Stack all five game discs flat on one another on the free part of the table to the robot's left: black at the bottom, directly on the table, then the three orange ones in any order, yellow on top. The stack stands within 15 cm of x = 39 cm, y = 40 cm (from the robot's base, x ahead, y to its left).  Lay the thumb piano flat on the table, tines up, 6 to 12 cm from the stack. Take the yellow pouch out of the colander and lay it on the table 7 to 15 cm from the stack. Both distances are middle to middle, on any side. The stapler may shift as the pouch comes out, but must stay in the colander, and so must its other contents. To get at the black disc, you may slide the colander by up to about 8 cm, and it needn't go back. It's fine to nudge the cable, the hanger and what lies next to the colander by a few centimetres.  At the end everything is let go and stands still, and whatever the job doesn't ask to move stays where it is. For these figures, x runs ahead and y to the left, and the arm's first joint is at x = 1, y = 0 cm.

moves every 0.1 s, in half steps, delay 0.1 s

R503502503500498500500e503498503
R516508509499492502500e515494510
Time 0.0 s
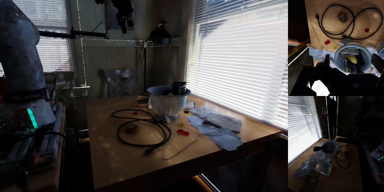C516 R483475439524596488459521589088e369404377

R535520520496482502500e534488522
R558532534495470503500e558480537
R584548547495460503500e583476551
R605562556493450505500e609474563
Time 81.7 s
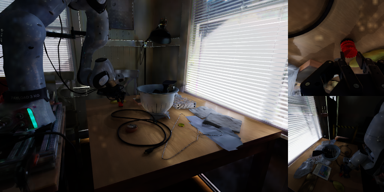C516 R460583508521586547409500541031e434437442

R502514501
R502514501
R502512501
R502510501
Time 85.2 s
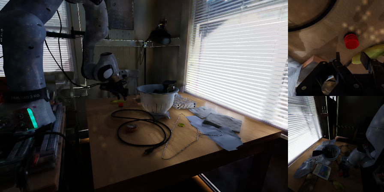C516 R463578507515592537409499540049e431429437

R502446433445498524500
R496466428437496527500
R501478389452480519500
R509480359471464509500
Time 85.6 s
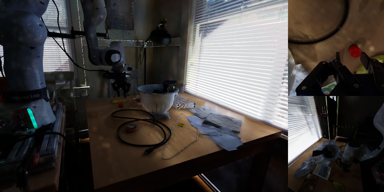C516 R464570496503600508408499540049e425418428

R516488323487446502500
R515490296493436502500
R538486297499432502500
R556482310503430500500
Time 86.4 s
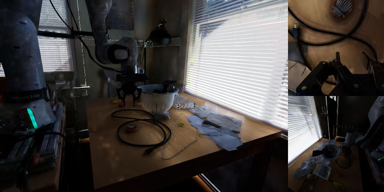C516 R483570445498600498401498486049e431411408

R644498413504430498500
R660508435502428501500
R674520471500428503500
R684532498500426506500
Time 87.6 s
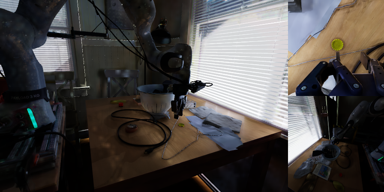C516 R549580431500600498442499418049e464438399

R525538527503494503500
R514520523503494503500
R506508521502494504500
R501504520502494504500
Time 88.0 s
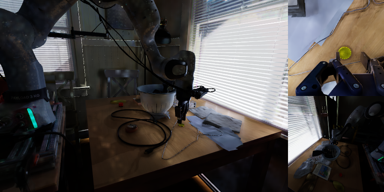C516 R552585432500600499442499418049e467444400

R498504517502496504500
R497506519
R497506516
R499506510
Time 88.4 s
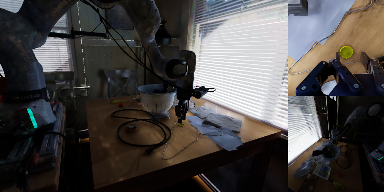C516 R552585434499600499443499418049e467445400

R499504504
hold
hold
hold
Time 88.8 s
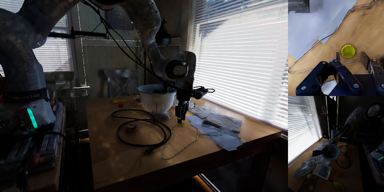C516 R552586435499600499444499417049e468446400

hold
R498506499
R497514497
R498520496
R500522497
R503524497
R505518497
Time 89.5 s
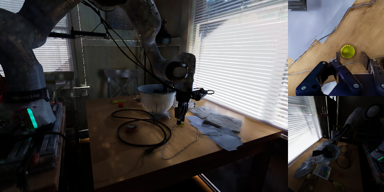C516 R551588435498600499444498417049e468447400

R505518497
R508516497
R508512497
R508510497
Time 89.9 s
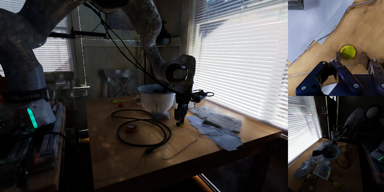C516 R550590434497600499444497417049e469449400

R508506497
R508504497
R510504498
R510504498
R507504498
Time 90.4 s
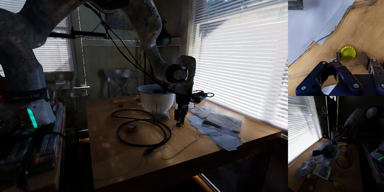C516 R551590434497600499444498417049e469449400

R505504497
hold
hold
hold
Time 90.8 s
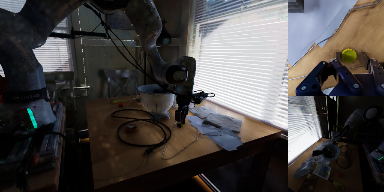C516 R552591434499600500444499417049e469450400

hold
hold
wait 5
R496498502500498500460
R496498502500498500460
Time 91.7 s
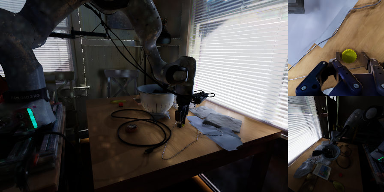C516 R552591434499600500444499417046e469450400

R496498502500500500460
R493500496499500502465
R493502496499500502470
R493502496499500502470
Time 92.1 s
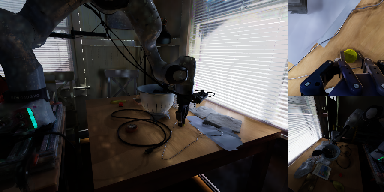C516 R552591435500600500444500417031e469449401

R493502496499500502470
R493502496
R493502496
R493502496
R494502498
R496482499
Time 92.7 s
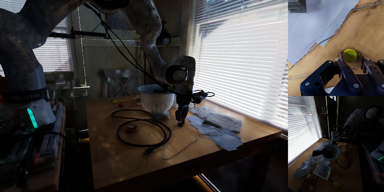C516 R552591434499600500444499417031e469449400

R496460499
R478424494
R464386493
R414378481500502500490
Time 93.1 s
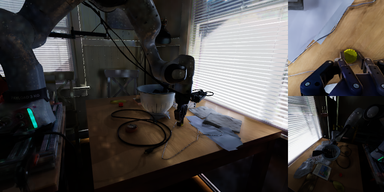C516 R550588434499600499445499417031e467445400

R367382470500504500490
R326404465
R305420468503508497490
R300434493504508495490
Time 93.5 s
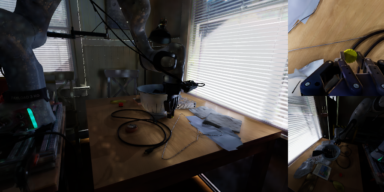C516 R532576429497600498445496417031e457429398

R300438517504510495490
R311444553505508494490
R323448582504508493490
R341456613502508491490
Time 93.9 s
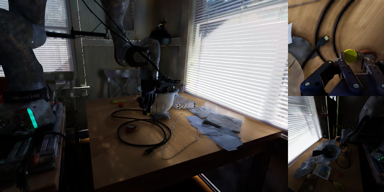C516 R502572430495600498443496418031e443416398

R355462631502508491490
R373468649502506491490
R388472660504506493490
R410476674505506491490
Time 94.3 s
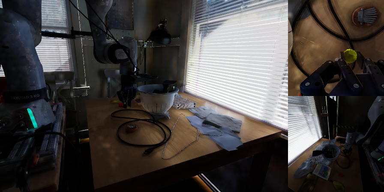C516 R473569450495600497441495420031e431410405

R429478685505506491490
R457484699504506493490
R481490711505506494490
R498508700503506497490
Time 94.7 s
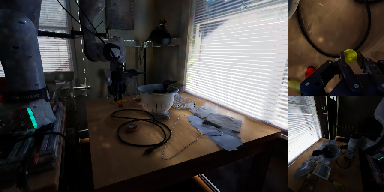C516 R460567474498600499439498421031e427411414

R506526685
R509548654
R512562630e558582580
R514570602e552580571
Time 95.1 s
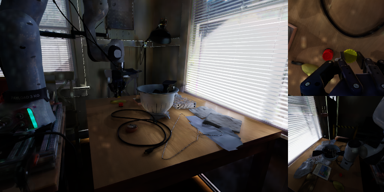C516 R457571494497600500438498421031e430418424

R516570588
R518556571
R520540562
R522526554502502494490
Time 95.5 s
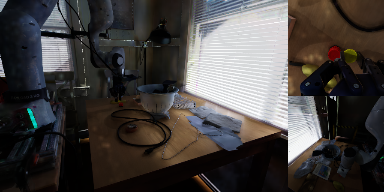C516 R456580499496600498438496422031e434425431

R523518547504502493490
R523510544504502493490
R521502542505502494490
R519498543505502494490
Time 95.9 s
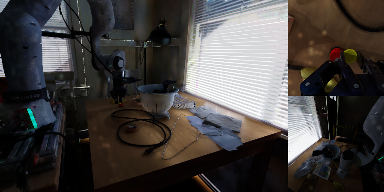C516 R457583500496600497438495422031e436428433

R519496543505502494490
R519496543505502494490
R520496541505502494490
R515498534504502495490
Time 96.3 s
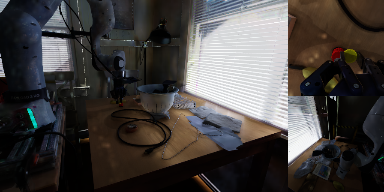C516 R458583502497600498438497422031e436429434

R509500523
R502502513
R499502504
R498500499
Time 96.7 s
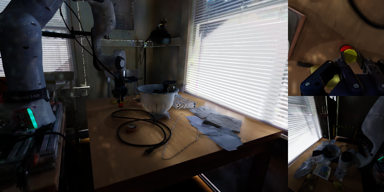C516 R459583506499600499437499422031e436430435

hold
R500496497
R500496497
R500496497
R500496497
R500496497
R500496497
R500496497
R503500500
R506506502
R506506502
R506506502
R506506502
R504506501
R504508501500498500518
R502508501500498500518
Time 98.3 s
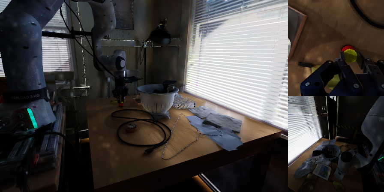C516 R460583506499600500437499423031e436431435

R502506501500498500518
R502502501500498500510
hold
hold
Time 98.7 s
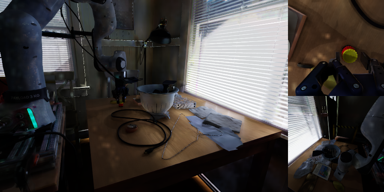C516 R460584506499600499437499422049e437431435

hold
hold
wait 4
R500480497
R500460497
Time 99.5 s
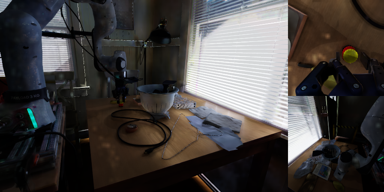C516 R460584507499600499437499422049e437431435

R500432476500510500500
R498408453499520502500
R495418403499546502500
R493436359499568502500
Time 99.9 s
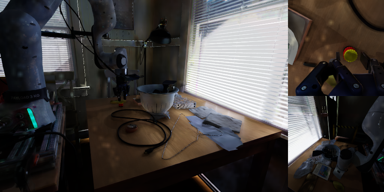C516 R463578505500600500434500425049e436427432

R494460330499584502500
R500474323502592501500
R516480317503596500507
R528482315504596498507
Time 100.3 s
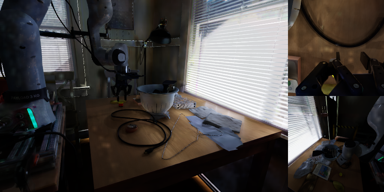C516 R466574480498600498409497459050e432418421

R541480316503594497510
R548480317503592497500
R553480323504592495508
R553482329504594495505
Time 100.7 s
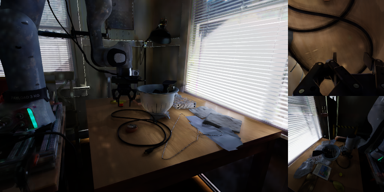C516 R474574455497600498400497497061e432413413

R547490348502588494508
R539500367502580494500
R527514396503556497500
R517526417503536497500
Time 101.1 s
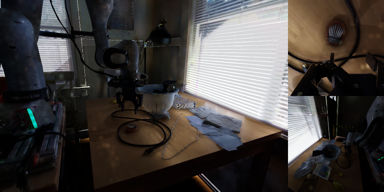C516 R483574431498600498407499536070e434412406

R509530444503520497500
R504532461503512497500
R500524482503508497500
R499514492503504497500
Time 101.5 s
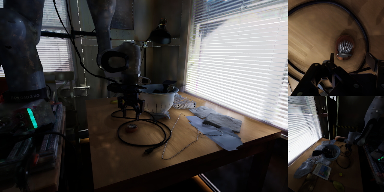C516 R486578422498600498411499545070e438413403

R498506499
hold
hold
hold
